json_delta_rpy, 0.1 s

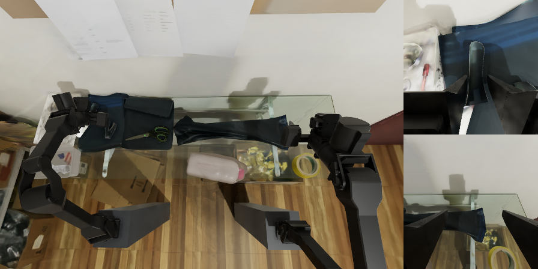R 350 -349 285, 77 1 -64, 0 -100 -1, 85. L 478 491 62, 50 19 -85, -6 -97 -25, 26. Camera 135 -37 861, 30 2 -95, 0 -100 -2

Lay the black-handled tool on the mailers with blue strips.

{"left": {"position": {"x": 0.1, "y": 0.0, "z": -2.1}, "grip": 0.00}}
